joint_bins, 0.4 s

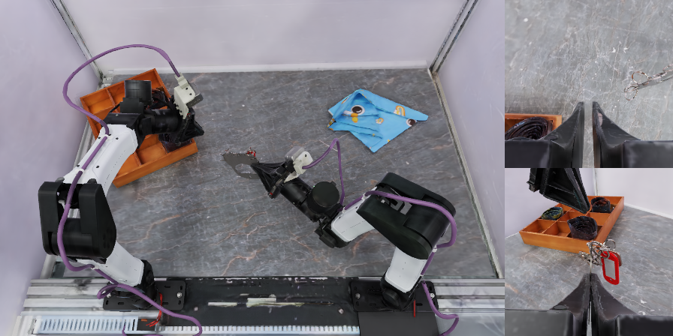R joints 49 101 25 87 1 7, 281 25 167, 65 73 18, 76 -64 -13, 2. L joints -4 91 68 -24 45 37, 388 174 173, 43 -74 -52, -86 -51 1, 7. Camera -164 2 955, 49 4 -87, 1 -100 -4

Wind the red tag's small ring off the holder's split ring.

144 120 134 100 161 78 0 128 128 128 128 128 128 20
